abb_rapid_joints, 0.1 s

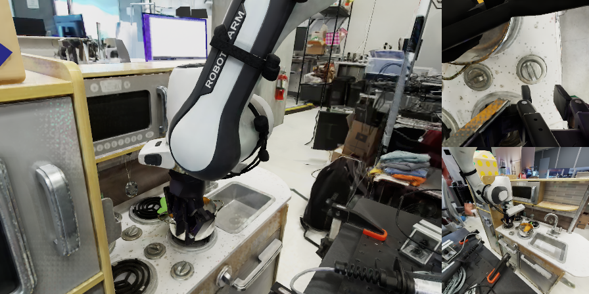R joints 10 43 -1 -116 0 164 -73, 589 94 173, 7 0 -100, -99 12 -7, 28. Camera 248 400 552, 59 -71 -37, -76 -65 4
MoveAbsJ [9.9,43.4,-0.9,-116.0,-0.4,164.0,-73.4], vmax, fine, tool0;
g_MoveTo 28.1;

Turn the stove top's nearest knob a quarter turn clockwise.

MoveAbsJ [6.5,48.8,2.0,-109.6,-4.6,159.9,-84.0], vmax, fine, tool0;
g_MoveTo 28.3;
